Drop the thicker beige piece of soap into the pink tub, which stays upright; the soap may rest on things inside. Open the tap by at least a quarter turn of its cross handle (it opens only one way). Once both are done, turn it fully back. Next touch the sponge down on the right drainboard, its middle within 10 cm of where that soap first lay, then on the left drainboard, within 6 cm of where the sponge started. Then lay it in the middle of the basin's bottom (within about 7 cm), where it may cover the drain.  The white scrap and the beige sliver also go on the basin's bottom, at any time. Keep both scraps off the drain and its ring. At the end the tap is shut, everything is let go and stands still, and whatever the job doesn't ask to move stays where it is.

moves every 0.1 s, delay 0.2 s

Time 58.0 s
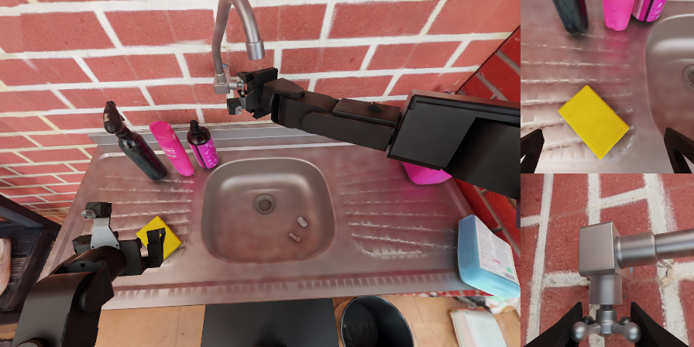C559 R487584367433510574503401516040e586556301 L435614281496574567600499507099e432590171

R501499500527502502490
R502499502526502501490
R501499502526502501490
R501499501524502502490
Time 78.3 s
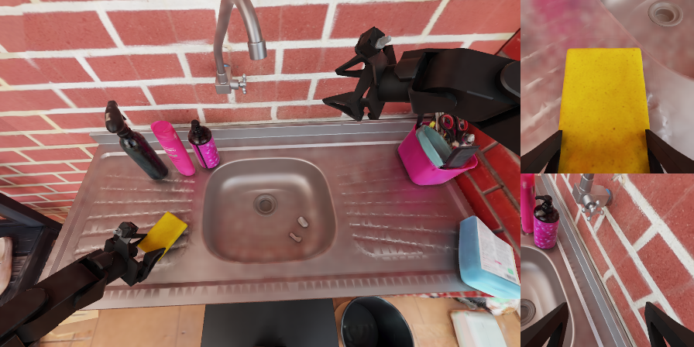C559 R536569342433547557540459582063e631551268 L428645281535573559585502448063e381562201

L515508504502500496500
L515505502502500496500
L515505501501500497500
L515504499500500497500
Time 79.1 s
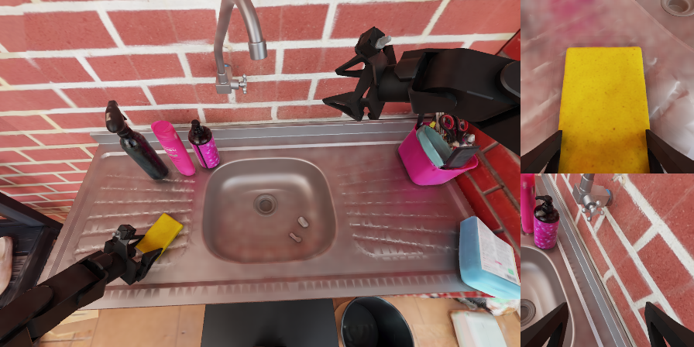C559 R536569342433547557540459582063e631551268 L427648283535572560585502448063e382564201

L515503498500500497500
L514503498500500497500
L514503498500500497500
L514503498500500497500
L514503498500500497500
L514503498500499497500
L514503498500500497500
L515503497500500497500
L516499498500500497500
L517495498500500497500
L528476503500500497500
L539457509501500496500
L567456519503506494500
L585463529504511495500
L598473540505512494500
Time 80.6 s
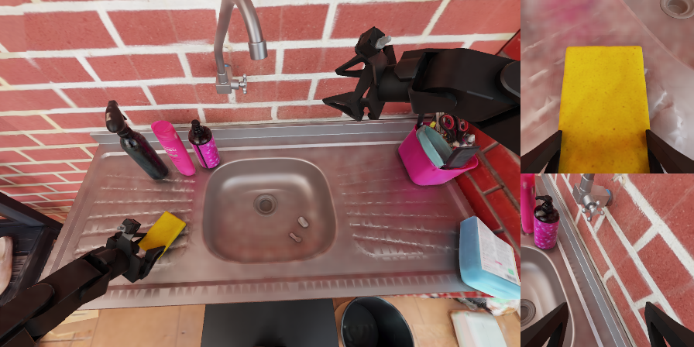C559 R536569342433547557540459582063e631551268 L433642283532577555585502447063e384568204

L603479537504512493500
L600483535503511493500
L597483534503511494500
L590495534502511495500
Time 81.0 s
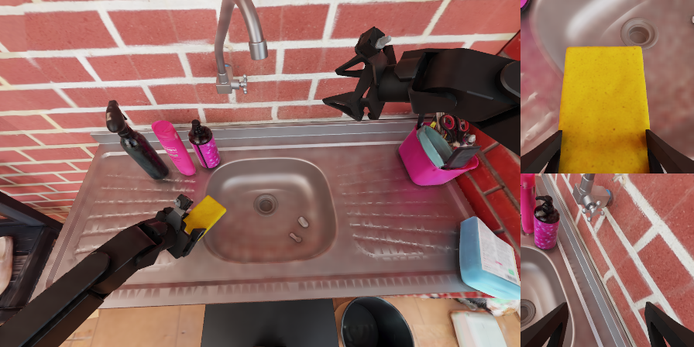C559 R536569342433547557540459582063e631551268 L466639297540578549577502436063e396584217

L586506532501512496500
L563531523501507497500
L546548515501503496500e544521518
L526561502e534516507
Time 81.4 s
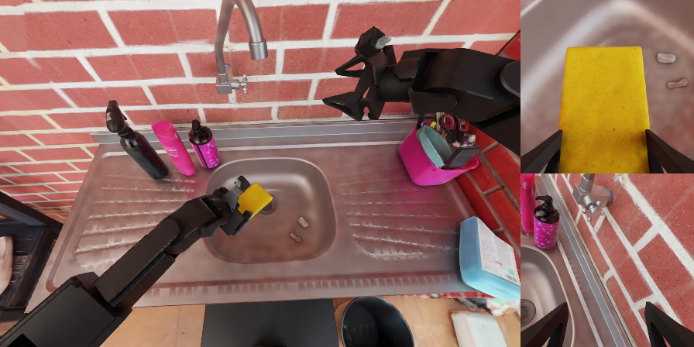C559 R536569342433547557540459582063e631551268 L494643310548575545567502426063e413598233

L518560500
L517543501
L517529504
L519514506502501497500
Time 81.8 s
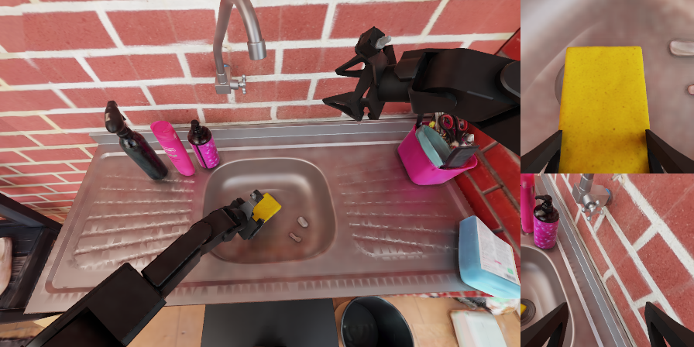C559 R536569342433547557540459582063e631551268 L496670309546578542568500426063e423602237

L520508505502501497500
L520500505502501497500
L519499503501501497500
L519497502501502497528
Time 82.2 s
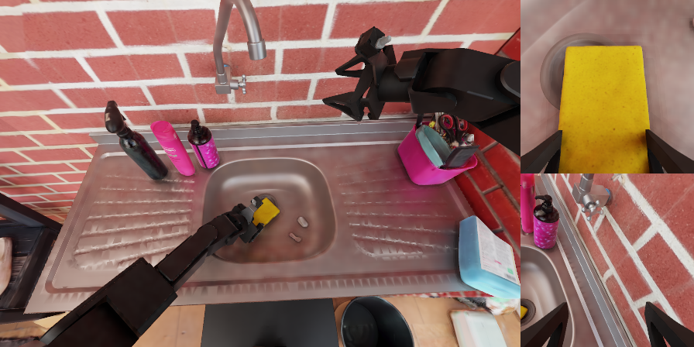C559 R536569342433547557540459582063e631551268 L497677310546577543568500427063e426603239

L518496501501502498528
L519492502502501498517
L522492500502502497500
L522491499502502496500
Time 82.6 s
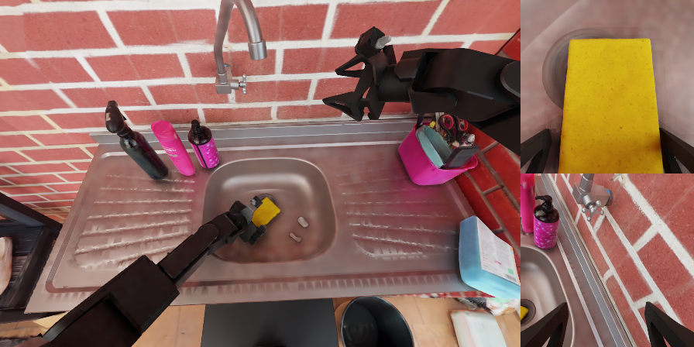C559 R535569342433547557540459582063e631551268 L495678311545578544568501427089e427603240

L522491500501502496500
L522491500501502496500
L519491500501502497500
L510493502
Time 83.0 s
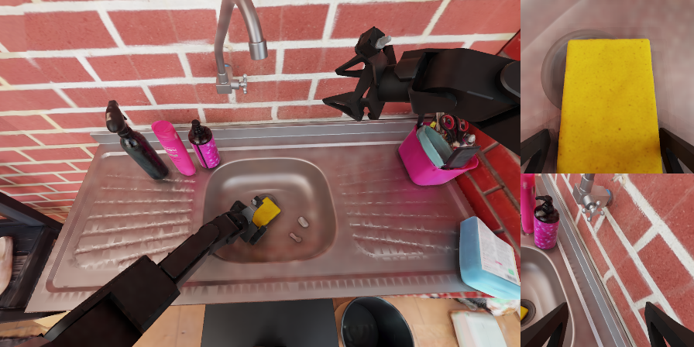C559 R536569342433547557540459582063e631551268 L498678310547577543567500426089e428604240

L503495503
L502495503
L502496502
L500498502
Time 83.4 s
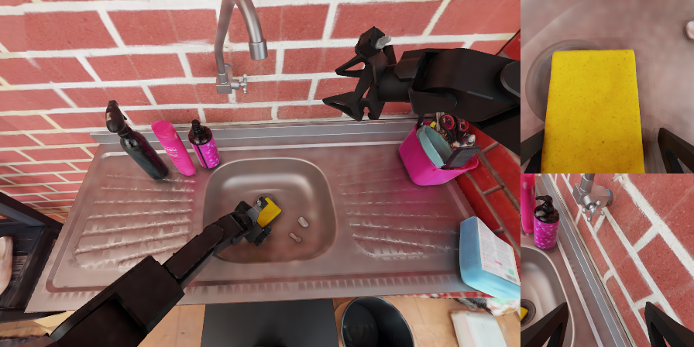C559 R536569342433547557540459582063e631551268 L501677310548577543567500426089e429604241

hold
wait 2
L499497501
L499493500
L497477497
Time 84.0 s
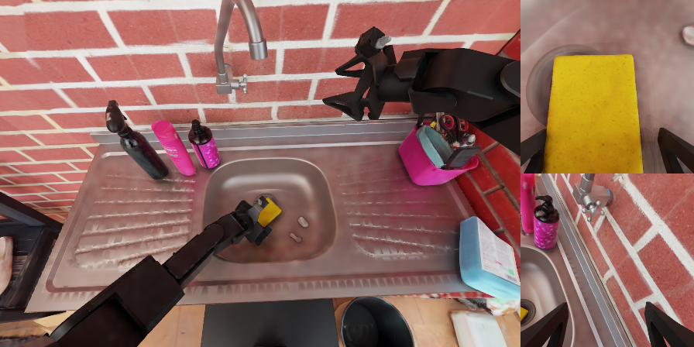C559 R536569342433547557540459582063e631551268 L501676310548576543567500425089e428604240

L492465494
L483454489502497498500
L479449484502496498500
L472448478502493498500
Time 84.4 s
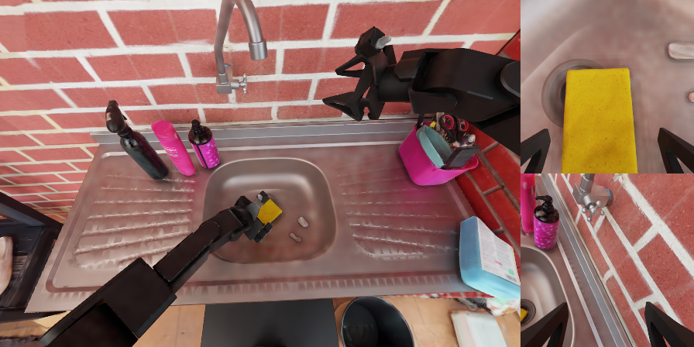C559 R536569342433547557540459582063e631551268 L499664309548576543567500426089e423602235

L466447478503490497500
L462449475503489497500
L461450475503490497500
L466453477503491497500
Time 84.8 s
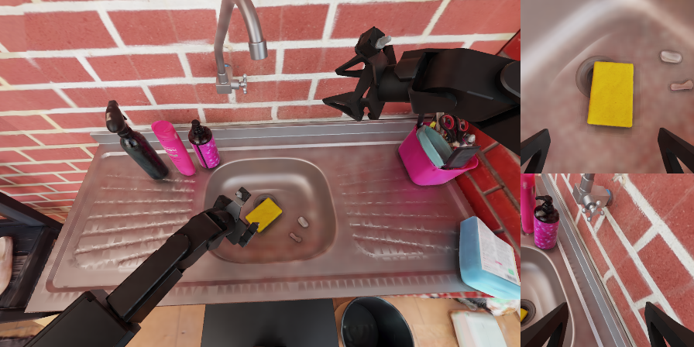C559 R536569342433547557540459582063e631551268 L486644301543574551576501436089e412597221

L467457479503491499500e480480462
L476468482501493498500
L482477486501495498500
L488488492
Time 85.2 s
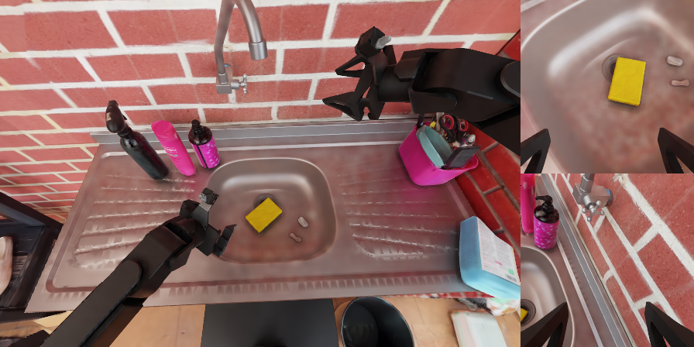C559 R536569342433547557540459582063e631551268 L473628294538571559584500446089e404591209

L492495494
L495500496
L496502496
L497503495
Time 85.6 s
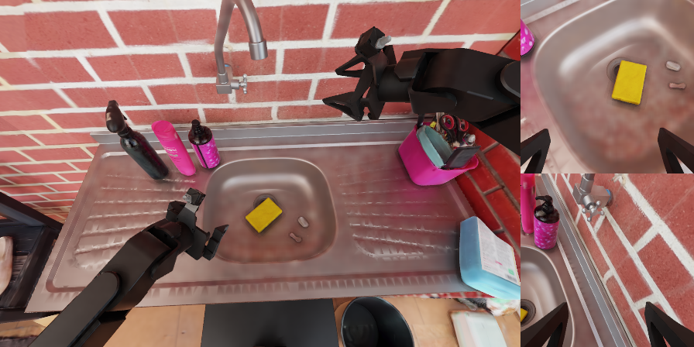C559 R536569342433547557540459582063e631551268 L471623293538570561585500447089e401588205

L497503495
L497503496
L497503496
L497502497
L498502498
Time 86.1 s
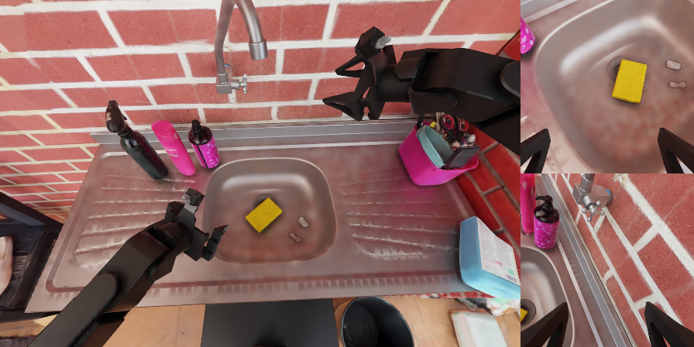C559 R536569342433547557540459582063e631551268 L470624292537571560585500447089e401588205

hold
hold
hold
hold
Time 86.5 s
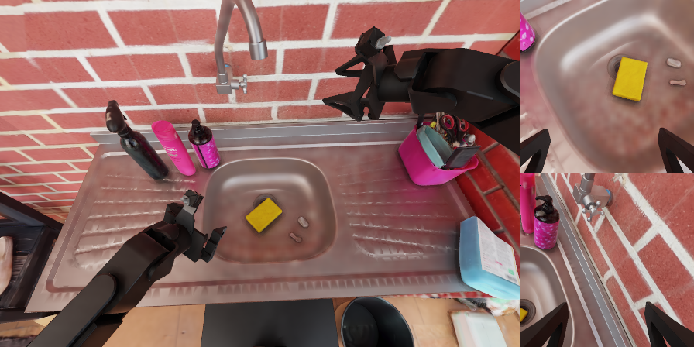C559 R536569342433547557540459582063e631551268 L470624292537571560585500447089e401588204

hold
hold
hold
hold
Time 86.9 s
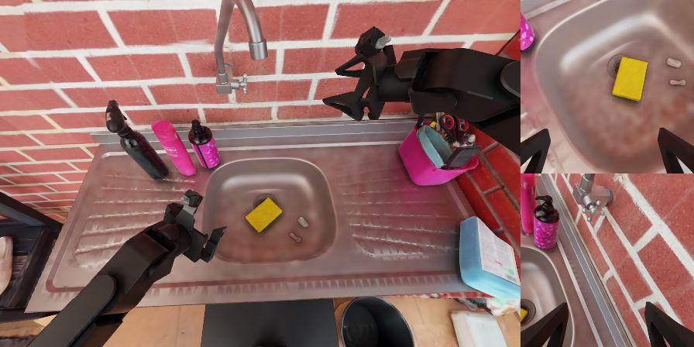C559 R536569342433547557540459582063e631551268 L470624292537571560585500447089e401588204

hold
hold
hold
hold
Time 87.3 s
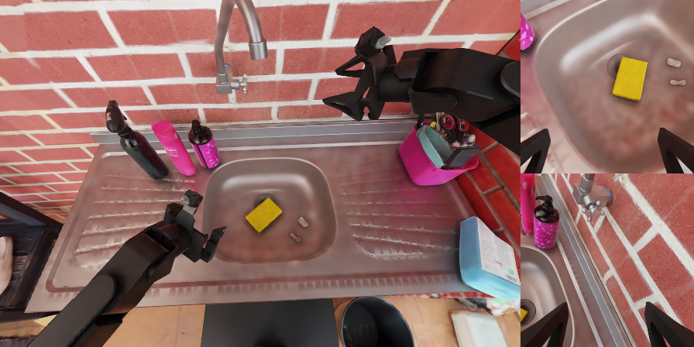C559 R536569342433547557540459582063e631551268 L470624292537571560585500447089e401588204

hold
hold
hold
hold
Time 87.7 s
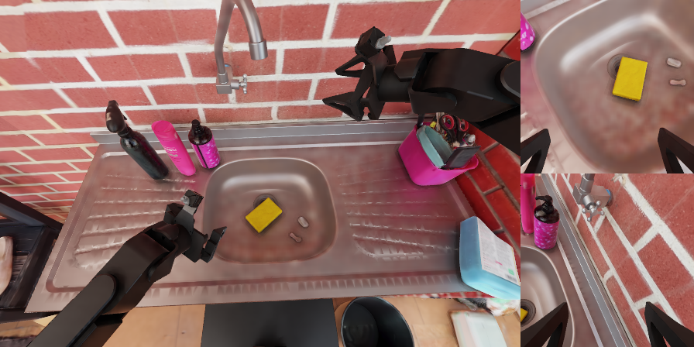C559 R536569342433547557540459582063e631551268 L470624292537571560585500447089e401588204

done
